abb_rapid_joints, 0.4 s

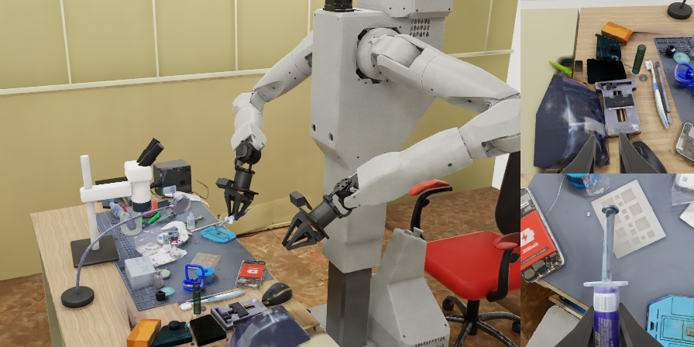R joints -37 -39 76 111 -91 -38 -49, 458 21 120, 38 33 -86, 52 -85 -10, 18. L joints -46 77 5 -122 75 0 -30, 449 413 201, 84 0 -55, 0 -100 -1, 18. Torso joints -240. Camera 1051 1681 908, -36 -87 -34, -92 38 0
T_ROB_R: MoveAbsJ [-37.5,-39.0,76.0,110.9,-90.8,-37.6,-48.6], vmax, fine, tool0;
T_ROB_R: g_MoveTo 18.3;
T_ROB_L: MoveAbsJ [-45.9,76.9,4.6,-122.2,74.6,0.1,-30.5], vmax, fine, tool0;
T_ROB_L: g_MoveTo 18.1;
Set_torso [-240.0];

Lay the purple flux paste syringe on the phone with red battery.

T_ROB_R: MoveAbsJ [-40.2,-33.2,79.6,106.8,-90.7,-37.3,-48.7], vmax, fine, tool0;
T_ROB_R: g_MoveTo 13.0;
T_ROB_L: MoveAbsJ [-59.2,57.0,23.7,-124.6,60.5,6.7,-17.4], vmax, fine, tool0;
T_ROB_L: g_MoveTo 17.4;
